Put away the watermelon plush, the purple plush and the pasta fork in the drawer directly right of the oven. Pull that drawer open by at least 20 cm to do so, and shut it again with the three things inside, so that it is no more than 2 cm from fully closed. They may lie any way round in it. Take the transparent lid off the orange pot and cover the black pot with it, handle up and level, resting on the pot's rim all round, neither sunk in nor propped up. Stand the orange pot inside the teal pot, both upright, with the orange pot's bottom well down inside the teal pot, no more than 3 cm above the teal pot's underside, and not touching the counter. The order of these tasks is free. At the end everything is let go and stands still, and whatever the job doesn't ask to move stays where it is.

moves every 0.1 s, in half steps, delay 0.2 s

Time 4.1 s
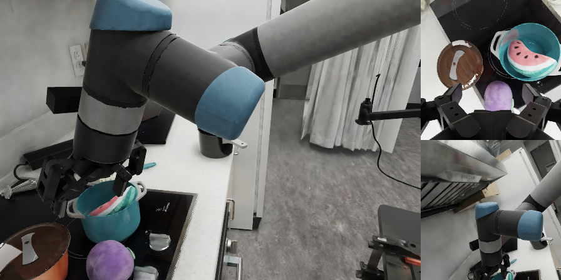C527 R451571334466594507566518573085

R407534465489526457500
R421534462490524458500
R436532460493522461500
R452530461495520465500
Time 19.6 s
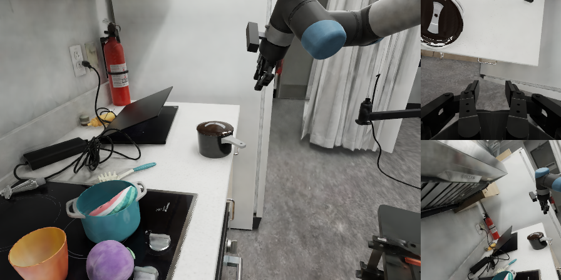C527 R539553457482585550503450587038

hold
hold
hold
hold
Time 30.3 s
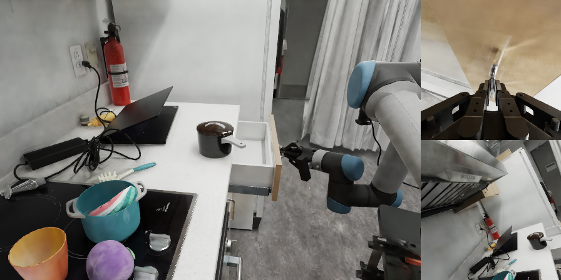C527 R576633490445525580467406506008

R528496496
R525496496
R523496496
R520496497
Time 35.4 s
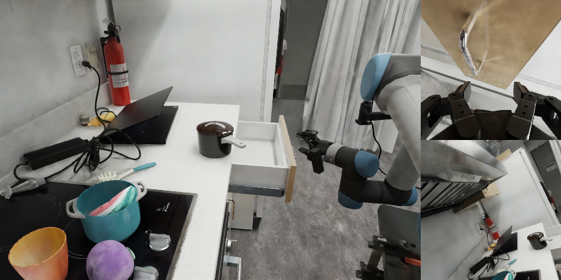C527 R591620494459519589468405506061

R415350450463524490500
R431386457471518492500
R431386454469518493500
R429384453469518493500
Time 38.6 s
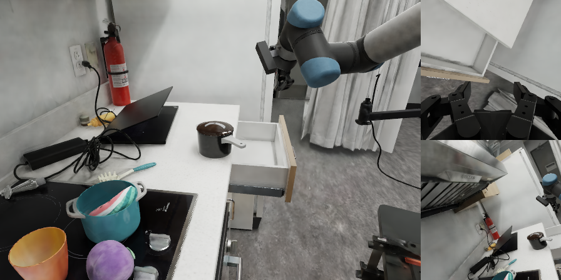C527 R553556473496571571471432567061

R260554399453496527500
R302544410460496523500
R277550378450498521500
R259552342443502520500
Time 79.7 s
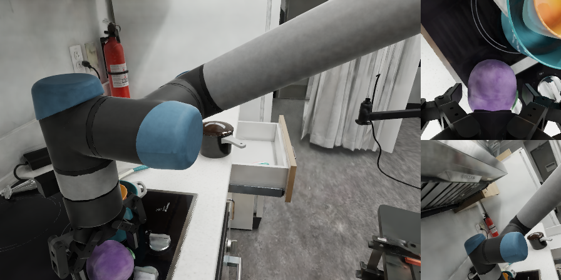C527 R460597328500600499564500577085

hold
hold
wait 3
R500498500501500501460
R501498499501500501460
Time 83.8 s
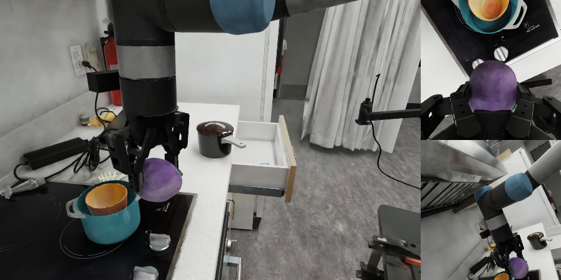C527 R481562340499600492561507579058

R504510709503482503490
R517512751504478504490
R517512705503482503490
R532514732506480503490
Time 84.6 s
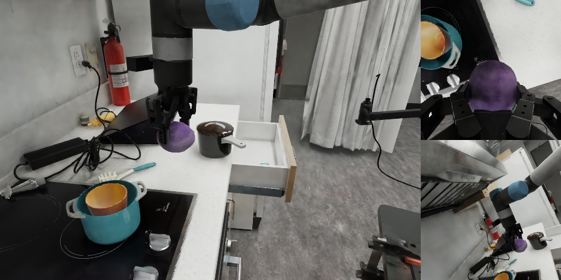C527 R485564388497600495549506587058

R582518719504480501490
R610522748506478500490
R587518683503484500490
R616520713504480498490
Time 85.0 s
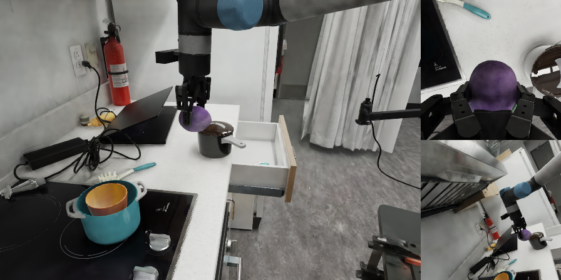C527 R494566417497600496541505591058

R646524736504478498490
R625520694504480498490
R654524713504478498490
R677528715503478497490
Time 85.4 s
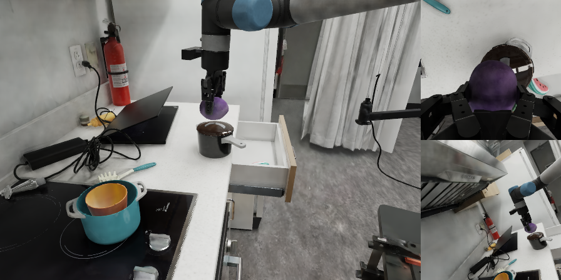C527 R509568442498600498533503594058

R643522669501482499490
R663526674503482497490
R672526667503482497490
R681526664503480497490
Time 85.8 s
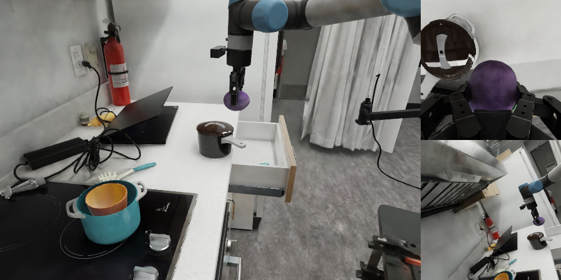C527 R527570465499600499525502597058

R677526650501482499490
R655524624501484499490
R619518590501488499490
R578514557501492499490
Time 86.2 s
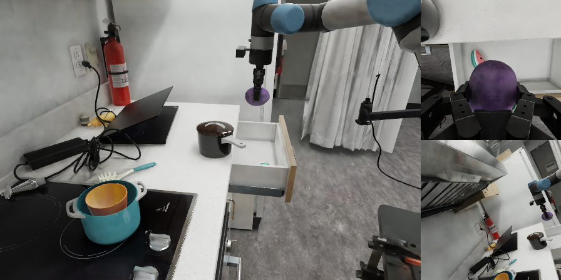C527 R548573484499600500518500598058

R545510534
R523506519
R510506512
R504504507
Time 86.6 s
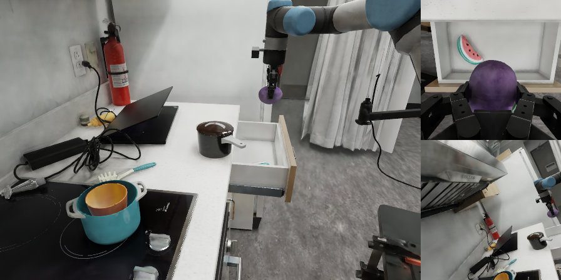C527 R557574490500600500515500599058

R500504506
R499504504
R500502503
hold
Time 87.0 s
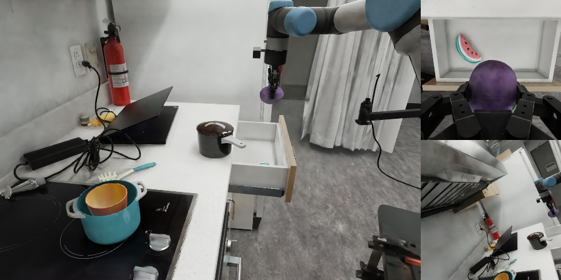C527 R558575491500600500514500599058

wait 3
R496528504
R491600516
R485698522
R482794519
R483758512
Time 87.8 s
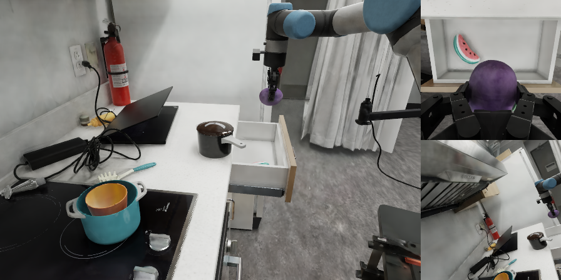C527 R557581493500600501514499599058

R486790495
R488714489
R491722478
R493688472
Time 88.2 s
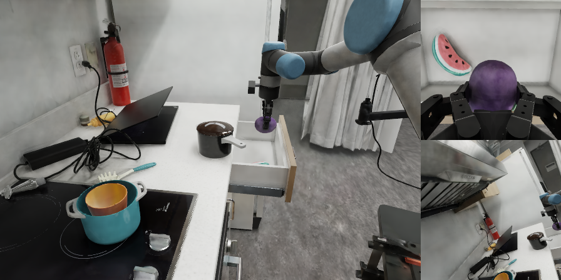C527 R556614495500600501514499599058

R495640476
R495592479
R495552485
R497528489
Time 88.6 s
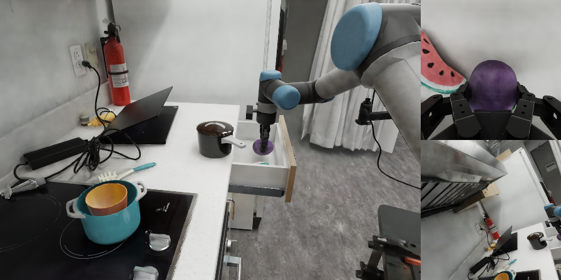C527 R556634493500600501514499599058

R495514490
R496510493
R496506493
R497504494
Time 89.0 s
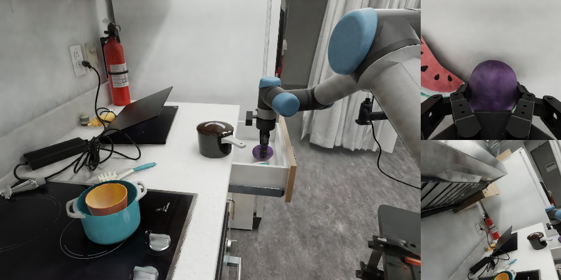C527 R555637492500600501514499599058

hold
hold
hold
R500496503
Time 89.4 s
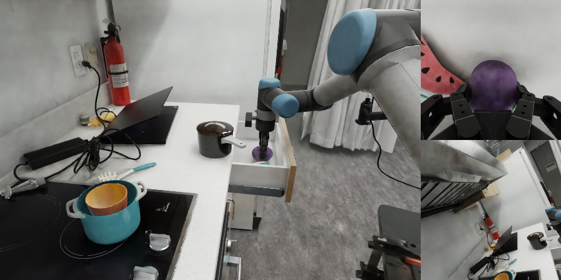C527 R555638491500600500514500599058

R500496503
R500496503
R500496503
R500496503
R500496503
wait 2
R501498501500500500523
R501498501500500500523
R501498501500500500523
R500500500500500500523
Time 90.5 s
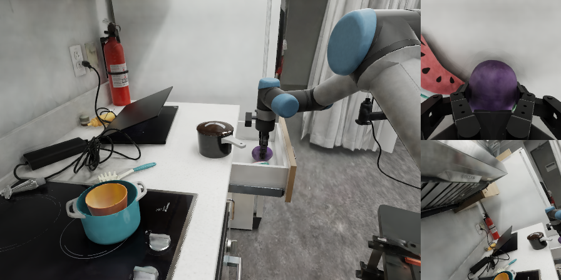C527 R555637491500600500514500599058

R500500500500500500517
hold
hold
hold
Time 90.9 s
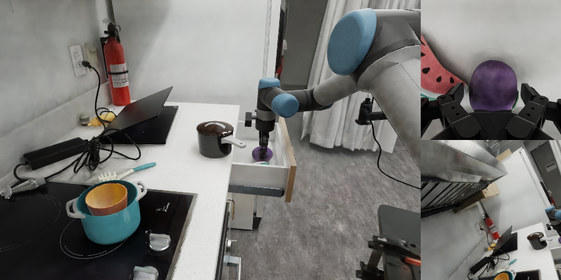C527 R555637491500600500514500599081

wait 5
R500452500
R500404500
R500360500
R500328500
R500360500
R491354489
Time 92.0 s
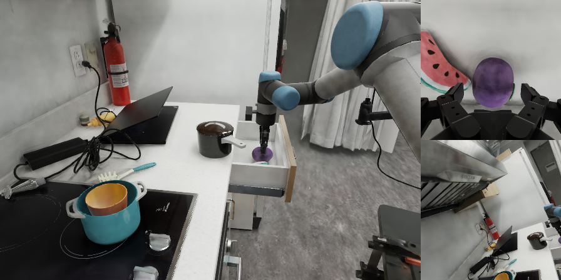C527 R555626491500600500514500599081

R482350478500500497500
R465342459500498494500
R451334441500498492500
R456372448500498494500
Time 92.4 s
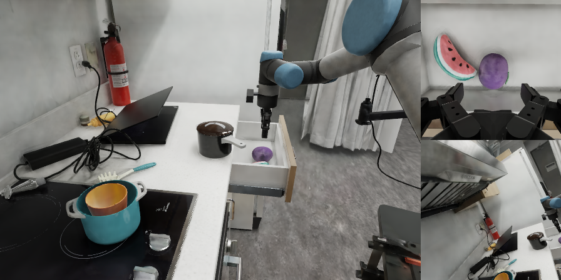C527 R554609490501600500514500599081

R450372439500496492500
R444370434500496492500
R437358424501496490500
R447386439501496493500
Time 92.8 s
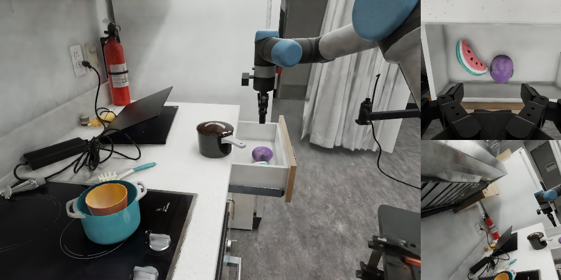C527 R548592483504600499513500599081

R444378434501496493500
R441372431500496492500
R437358424501496490500
R448386438500496492500
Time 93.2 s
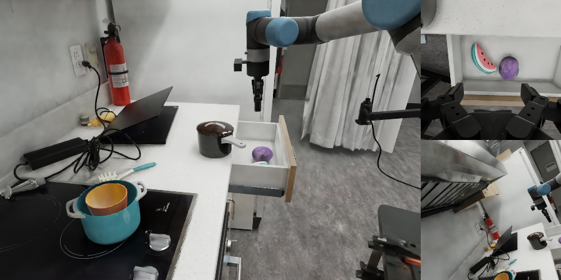C527 R542578475507600500512500599081

R446378435500496492500
R443374430500496492500
R454398443501498493500
R465426459
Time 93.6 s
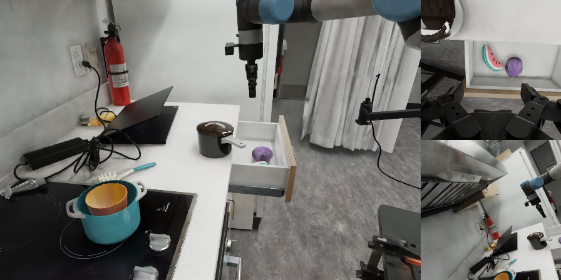C527 R535563468511599499510500600081

R479454475
R488476486
R494486492
R496492496
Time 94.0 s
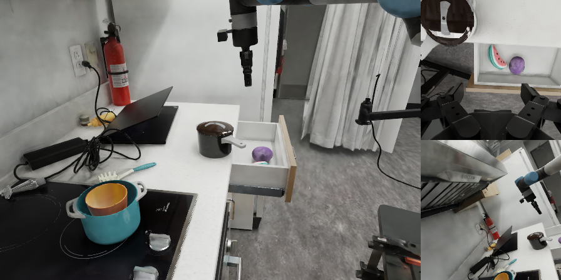C527 R532555463513599500509499600081

R497494497
hold
hold
hold
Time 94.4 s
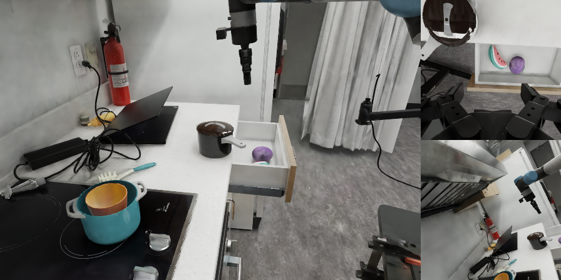C527 R531554463513599500509499600081

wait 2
R476510494500492500500
R410530473499476499500
R315562437498450496500
R215600386500424492500
R248592395500434494500
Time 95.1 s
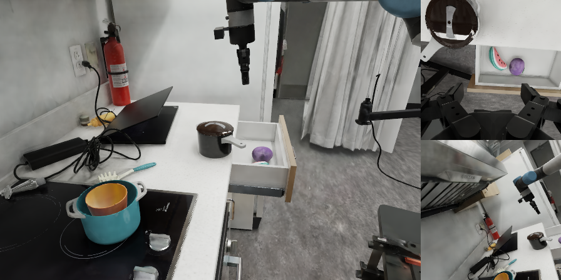C527 R525555461513599501504498600081

R309574414500450494500
R274592373500438494500
R331574399500454494500
R267604339501434493500
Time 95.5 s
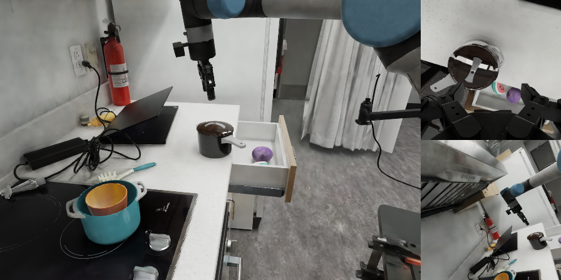C527 R496564449515599505478498597081

R317586367500448494500
R283606319501434493500
R337584358500450494500
R331592336501446493500
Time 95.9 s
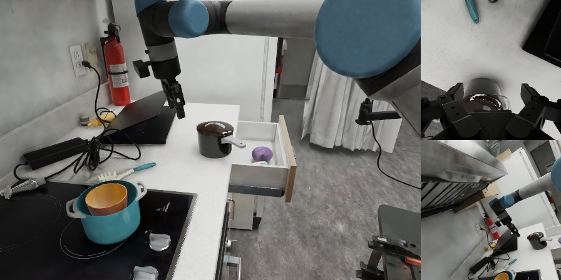C527 R472574432516598509455499589081

R361582353500454494500
R399564389500466494500
R435546426500478497500
R465530459500488497500
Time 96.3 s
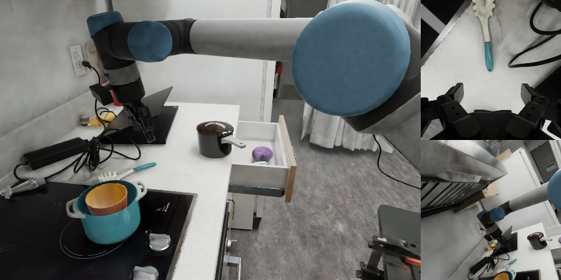C527 R453583414515598513438499578081

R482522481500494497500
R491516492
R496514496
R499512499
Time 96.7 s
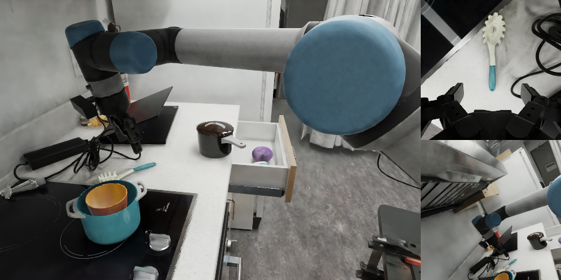C527 R448585409515598514434500575081

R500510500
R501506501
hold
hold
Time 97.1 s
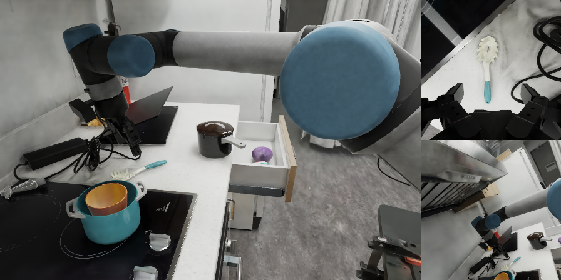C527 R448587409516598514433500575081

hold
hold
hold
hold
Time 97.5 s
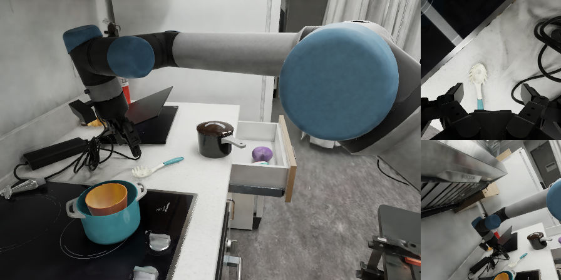C527 R448587409516598514433501575081

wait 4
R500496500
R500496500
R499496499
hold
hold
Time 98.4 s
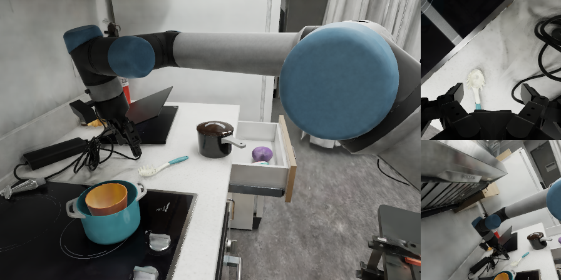C527 R448587409516598514433501575081

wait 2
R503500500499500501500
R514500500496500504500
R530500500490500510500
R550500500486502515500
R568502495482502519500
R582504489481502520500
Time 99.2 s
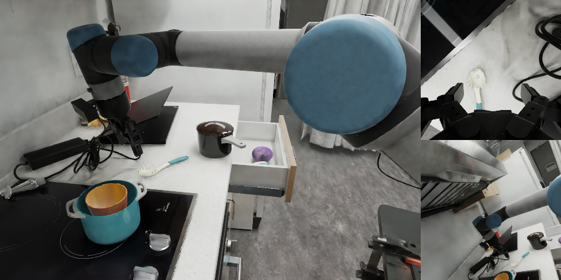C527 R450586409514598511434501575081

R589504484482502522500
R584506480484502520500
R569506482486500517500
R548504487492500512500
